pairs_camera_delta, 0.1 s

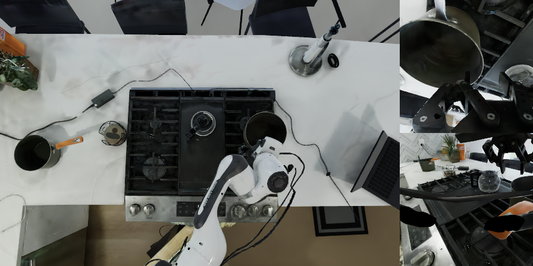R 219 44 1051, -4 -30 95, -94 33 7, 48. Camera 1271, 0 -16 -99

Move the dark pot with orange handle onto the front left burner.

position x=+0 y=-7 z=+26 rotation rx=+0.2 ry=+0.1 rz=-0.2 grip=+1
